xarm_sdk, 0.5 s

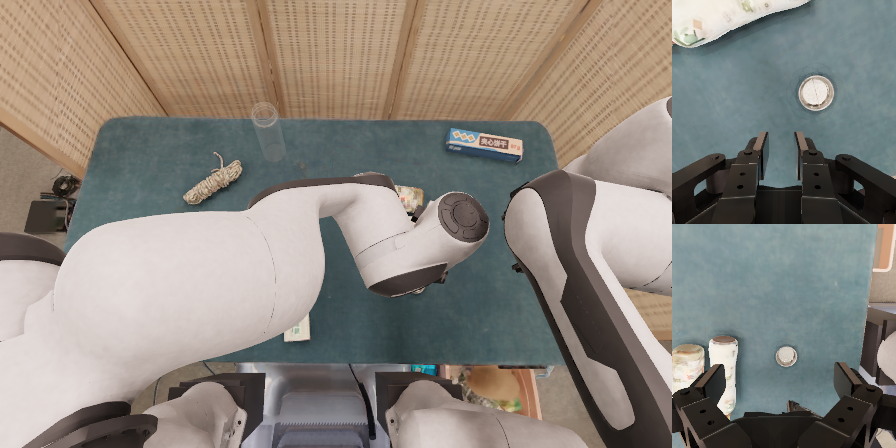R 315 -353 313, -2 1 -100, -100 -1 2, 85. L 297 -196 160, 1 1 -100, -45 -89 -1, 21. Camera 139 -32 877, 35 -2 -94, -1 -100 2
right.set_servo_cartesian([314.9, -352.9, 313.1, 178.8, 0.8, -89.6])
right.set_gripper_position(849)
left.set_servo_cartesian([297.3, -196.1, 159.6, -179.4, -0.4, -26.8])
left.set_gripper_position(212)

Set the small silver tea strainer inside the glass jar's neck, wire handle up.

right.set_servo_cartesian([314.7, -352.9, 313.0, 178.8, 0.8, -89.6])
left.set_servo_cartesian([297.1, -240.5, 105.3, -179.9, 0.0, -17.3])
left.set_gripper_position(214)
